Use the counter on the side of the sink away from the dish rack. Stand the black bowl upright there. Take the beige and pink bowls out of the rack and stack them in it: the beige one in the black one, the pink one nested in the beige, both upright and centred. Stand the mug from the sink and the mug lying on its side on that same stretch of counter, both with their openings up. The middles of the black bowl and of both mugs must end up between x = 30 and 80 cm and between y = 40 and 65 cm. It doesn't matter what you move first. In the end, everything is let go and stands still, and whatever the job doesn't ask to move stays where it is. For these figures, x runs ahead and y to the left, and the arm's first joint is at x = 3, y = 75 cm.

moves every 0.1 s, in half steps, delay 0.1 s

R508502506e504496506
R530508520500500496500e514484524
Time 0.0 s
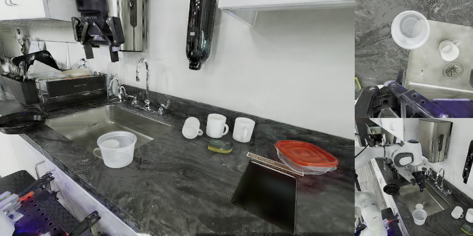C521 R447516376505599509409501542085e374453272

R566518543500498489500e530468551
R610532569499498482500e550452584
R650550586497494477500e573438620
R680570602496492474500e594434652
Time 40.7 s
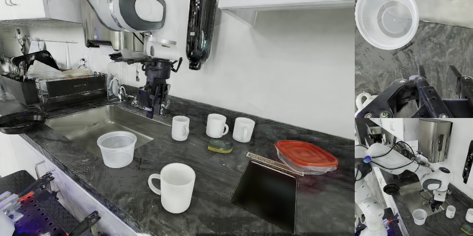C521 R479554383491600500546504589034e405441305

R329534652493546521500e499502576
R318536642492546523500e495504575
R309536629489548524500e493504576
R300538614485548524500e489506574
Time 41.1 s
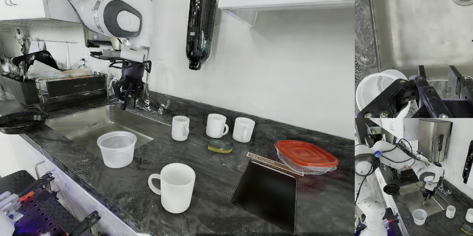C521 R451557405481598501564511576034e404441313

R297538598482548525500e486508570
R297538582479546523500e485508568
R300536566477544523500e484510565
R306534552475542522500e484510561
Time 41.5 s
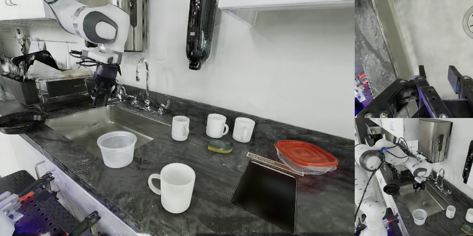C521 R419561419471596498577525559034e401442320

R315532538476538520500e482510555
R328530526476536520500e483510552
R345526519477532518500e483510547
R367524513478530514500e486510542
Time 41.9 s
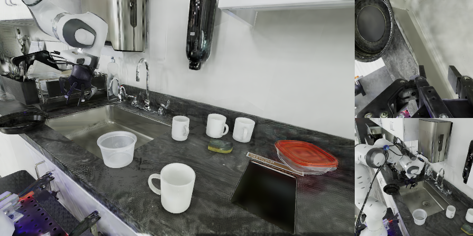C521 R390564422463592492583537542034e398442325

R391522508479526513500e489510539
R415518508484522511500e492508533
R443516510489516510500e495508531
R468512512492512508500e498506525
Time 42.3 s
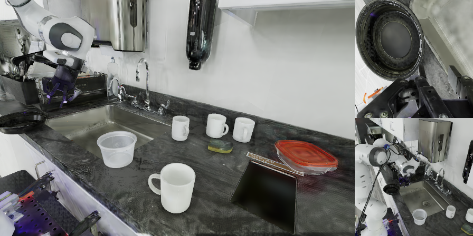C521 R372566422458590487585544529034e395443328

R484512512495508506500
R490510513498508505500
R492510514498506505500
R492510514498506505500
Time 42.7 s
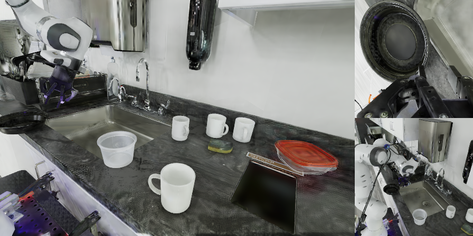C521 R371566422458590487585544527034e395443329

R492510514498506505500
R494512513498504505500
R497510507
R500506504
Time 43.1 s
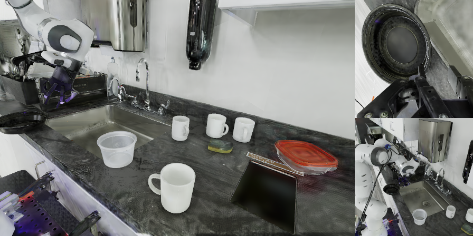C521 R370567423455589487585546524034e395444330

hold
hold
R500496500
R501496498
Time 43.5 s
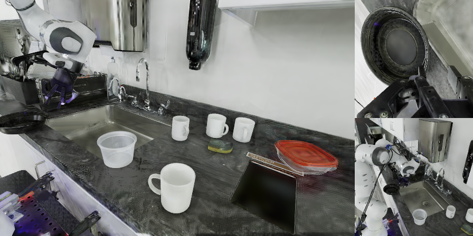C521 R370568424455588487585547524034e395444332

R502498496
R502498496
R502498496
hold
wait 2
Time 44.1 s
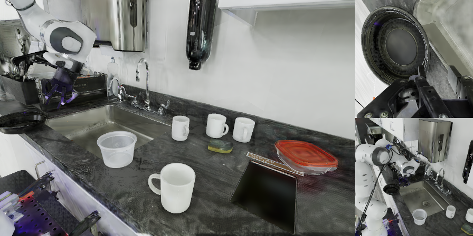C521 R370567424455588487585547525034e395444332

R487520494
R475542491
R468562488
R467574492
R471576496
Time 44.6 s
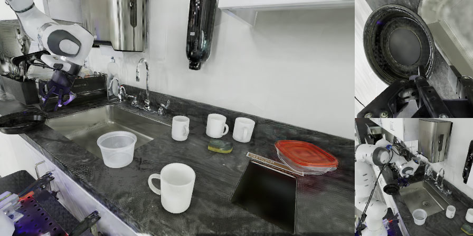C521 R367570422454587486584549525034e395445333

R482558501
R487548501
R490542502
R490540502
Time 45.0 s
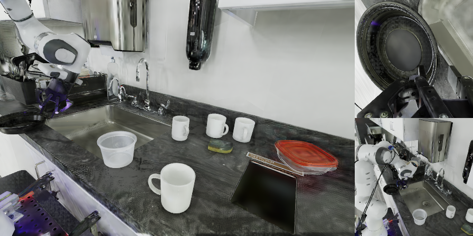C521 R364578421454587485584549524034e394446337

R490538502
R490536502
R490536502
R491536500
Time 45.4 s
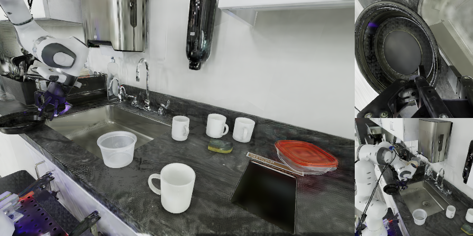C521 R362581421454587485584549524034e393447339

R491534500
R493530501
R497524503
R499520502
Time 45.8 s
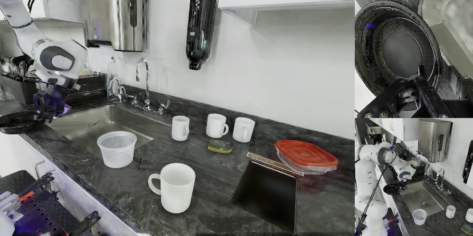C521 R361583420454587485584549524034e393447340

R501516503
R501516503
R499514502
R500510500
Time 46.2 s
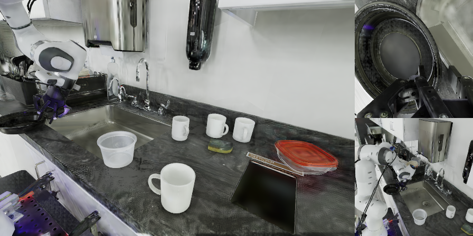C521 R361584421454588486584548525034e393447341

R502506501
hold
hold
hold
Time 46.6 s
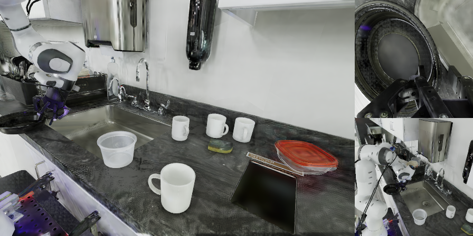C521 R361585421455588487585547525034e393448341

hold
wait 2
R498498499499500502466
R498498499499500502466
R498498499499500502469
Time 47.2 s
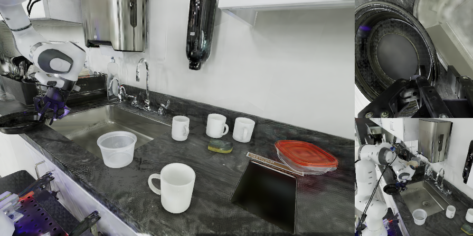C521 R361585421455588487585547525027e393448341

R498498499500500500478
R498498499500500500488
R498498499500500500488
R503470497500500500488
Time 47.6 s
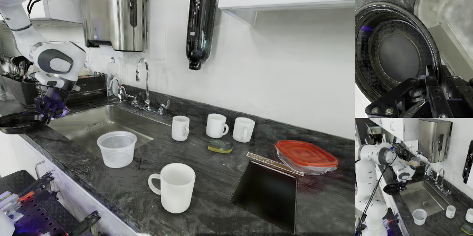C521 R361585421455588487585547525012e393447340

R508442497
R534412489
R559386480
R585388472
R597398464
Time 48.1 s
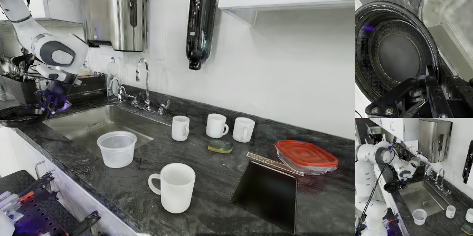C521 R366574421453588488584548526012e394445334

R599414459495502496490
R597426454495500496490
R588436454495500496490
R583442456
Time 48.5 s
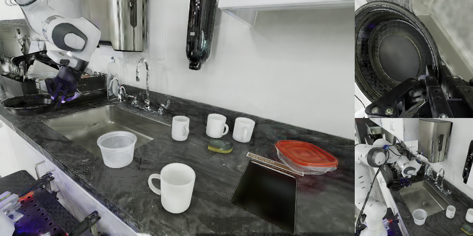C521 R379563419453588489584548525012e396442325

R558458463
R535474472
R517486477
R507494479495496496490
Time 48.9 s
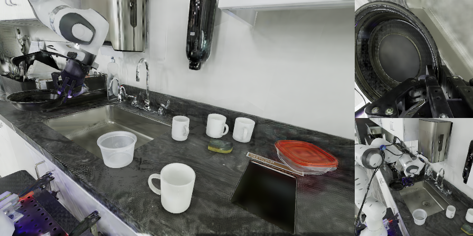C521 R386558416453588489584548524012e397442320

R507496479495496496490
R509496480497496497490
R507494485
R505494489
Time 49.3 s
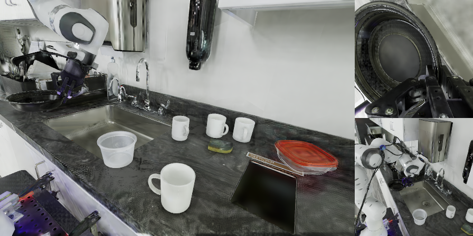C521 R387558415454588487584547525012e397441319

R501494494
R499496497
hold
hold
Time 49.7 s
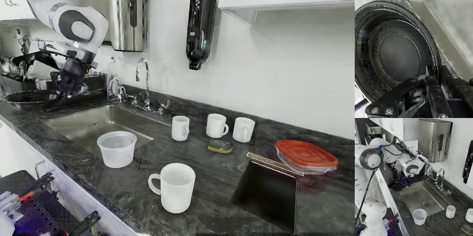C521 R388557413455588487584547526012e397441318

hold
hold
hold
hold
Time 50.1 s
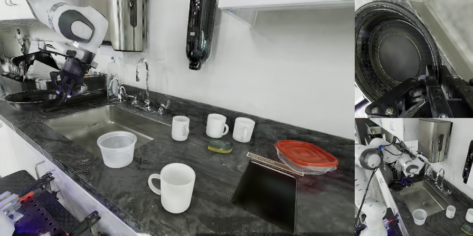C521 R387557413455588487585547525012e397441318

hold
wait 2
R524498495500488500490
R548492491500478500490
R572486486499466502490
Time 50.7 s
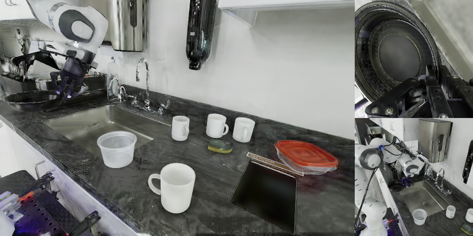C521 R389557412456589486585546526012e398441318

R586480490500460504490
R594482491500456504490
R595486494500454504490
R594490496498452504490
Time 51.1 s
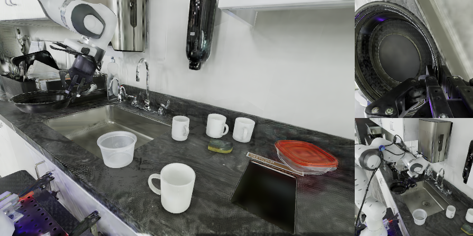C521 R401554408459589478579546541012e399441319

R592494495498452504490
R594496496498450504490
R594498496498450505490
R595500494498452505490
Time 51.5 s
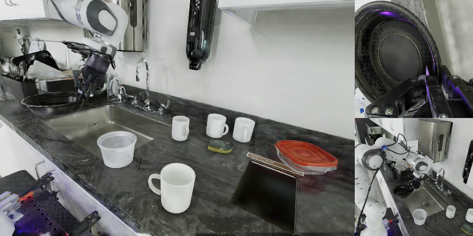C521 R414553405466589469568546558012e401442322

R595500494498452505490
R595504494498452505490
R595504494498452505490
R593508493498452505490
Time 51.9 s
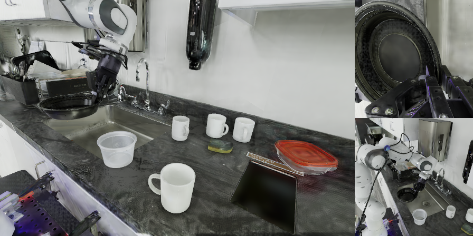C521 R428553402474589462553546571012e403443327

R593510493498450505490
R593512493497450507490
R594512491497452507490
R594512491497452507490
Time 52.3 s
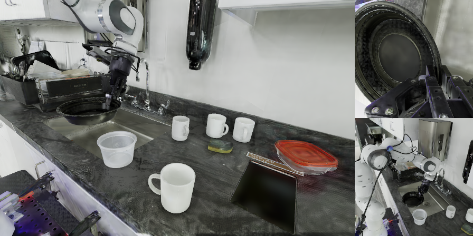C521 R442554399483589457535546581012e405444330

R595514492498452505490
R595516494499452506490
R597518497500450504490
R599520498502450505490
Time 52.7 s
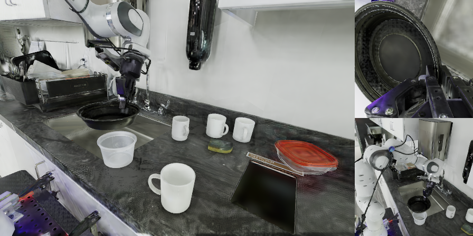C521 R455555395493587452516549586012e407445332

R599522498502450505490
R599522498502452505490
R599522498502452505490
R597524497500450504490
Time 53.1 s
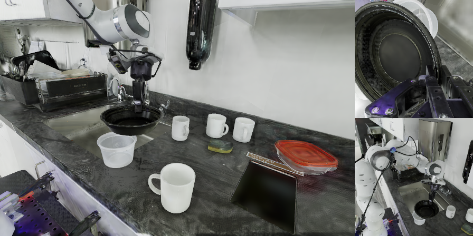C521 R469556392503587451497549587012e408446333

R598524496500450504490
R595530494500450504490
R593536493502452505490
R574562496502460505490
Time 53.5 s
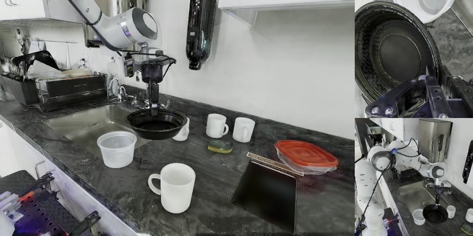C521 R483557390513587453477549584012e410446334

R556584497500466504490
R539592500500474504490
R524596504500480504490
R515590507501486503490
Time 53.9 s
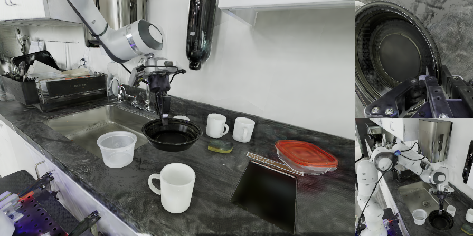C521 R491566388519587455466549580012e413448337

R510578507501490503490
R508566506501492503490
R508556506502494501490
R510548507504494502490
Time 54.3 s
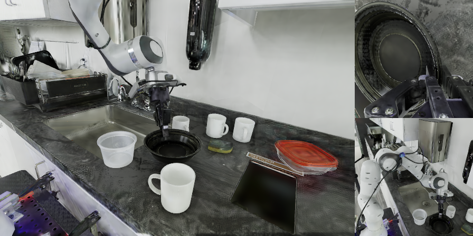C521 R491576388519587455463549579012e415450342

R508542506
R508538506
R506536505
R506536505
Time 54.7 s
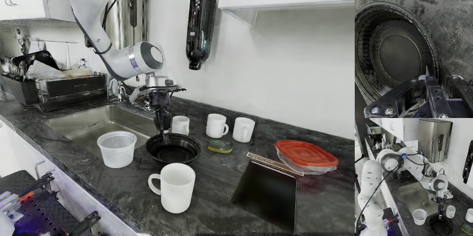C521 R492580388520587455462549579012e416452344

R505536504
R505532504
R505526504
R505522504
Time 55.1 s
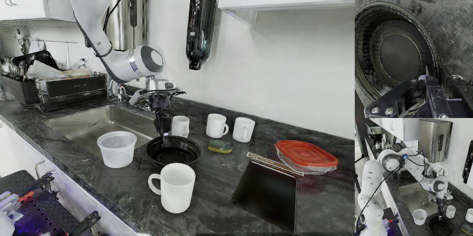C521 R492583388520587455462549579012e417453345

R505518504
R505518504
R503516503
R501512503
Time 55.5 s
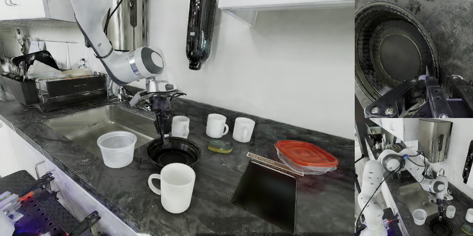C521 R493585389520588456462548579012e417453346

R500506504
hold
R498500504
hold
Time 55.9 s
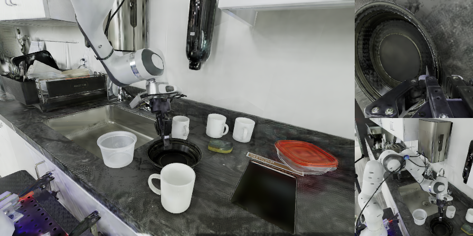C521 R493585389520588456462548579012e418453346

hold
hold
hold
R499500502500500500526
R499500502500500500526
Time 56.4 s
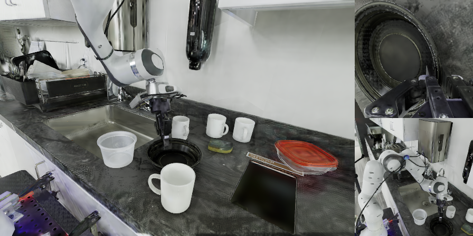C521 R493585389520588456461548579012e418453346

R499500502500500500526
R501498498500500500517
R498470504500502500509
R496442509
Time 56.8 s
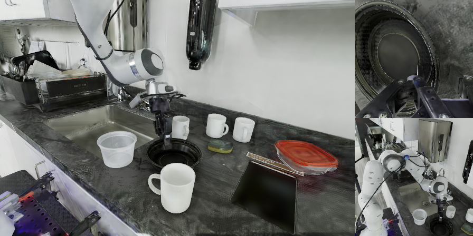C521 R492586389520588457461548579038e417453346

R491396520
R482360525
R477334523
R472324518
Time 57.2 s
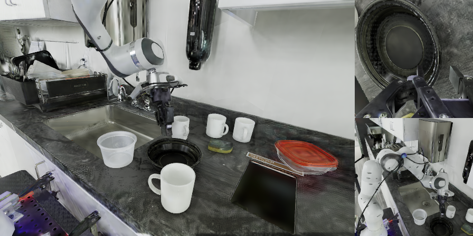C521 R493574393522588458462548579038e415451342

R473326507
R476330500498502505500
R478352495498502505500
R481372494498502505500
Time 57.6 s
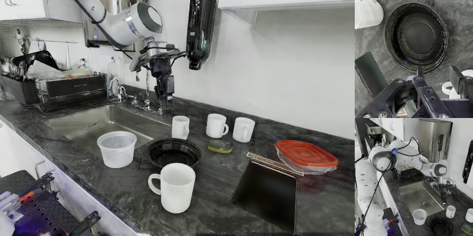C521 R493549396523588458462548579038e411446334

R481418494498502505500
R480456496495502506500
R480482496495502506500
R480494496495504506500
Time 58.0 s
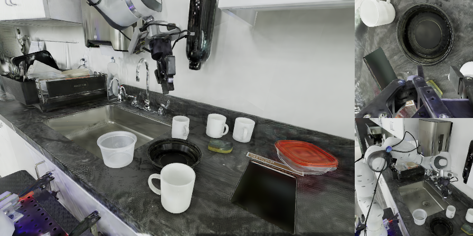C521 R492537395523588458461547579038e409445329

R482494496496504505500
R484494497496504505500
R487494499
R493494501
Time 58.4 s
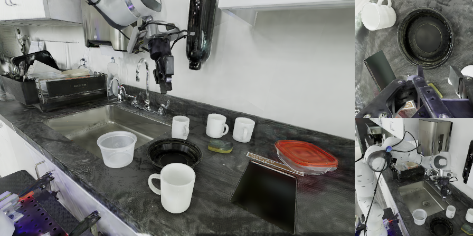C521 R490536395521588457461548579038e409445329

hold
hold
R504502500
R504504500
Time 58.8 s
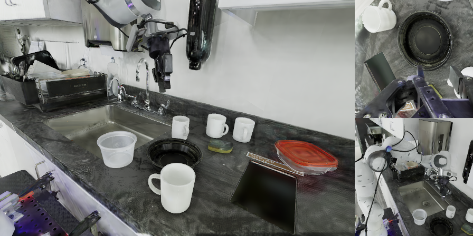C521 R490536395520588456461548579038e409445330

hold
hold
hold
hold
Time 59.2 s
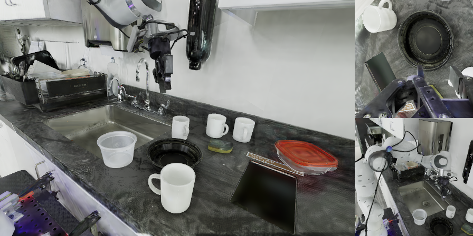C521 R490536395520587456462548579038e409445330

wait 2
R488500517504498500500e497498497
R457500562513496495500e488498497
R406500627528492491500e476496496
R339496693546488485500e462492492
R363494656538490488500e468492488
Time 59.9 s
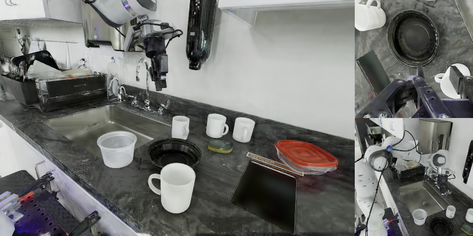C521 R483536406522590463460543581038e407445331

R312486670546490490500e461490478
R257476683559492496500e457488468
R304478634548494500500e466488467
R242468632555494505500e460486458
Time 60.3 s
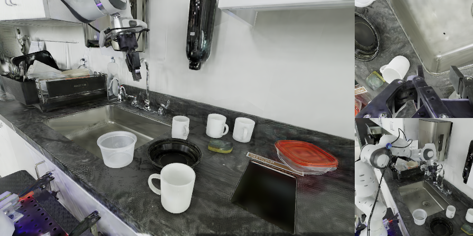C521 R453535436528595486457526586038e402444332

R193458619562494514500e457486448
R261468580549496513500e467488452
R225458557548494519500e465488447
R213452534549496524500e466488443
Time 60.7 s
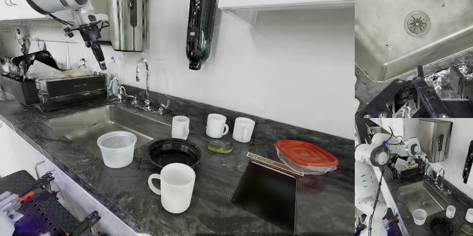C521 R410529456523597512452500588038e396443329

R288464515537498521500e476490450
R286464494534498522500e477490448
R315466483530498522500e483492451
R353474481524500520500e486492457
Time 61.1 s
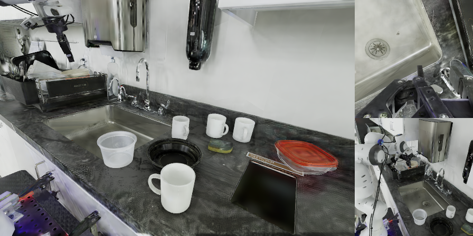C521 R369522462509594532451476584038e391443325

R412486476517500512500e492494464
R468494479510502507500
R498500484507502503500
R507502485505502502500
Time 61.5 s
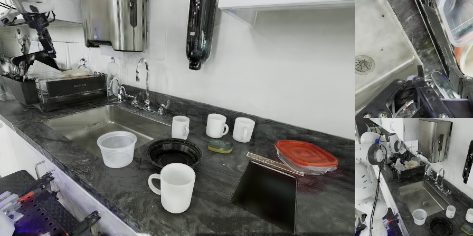C521 R357520460505593537452470582038e390442323

R506502487505502502500
R506502487
R507502485
R506502487
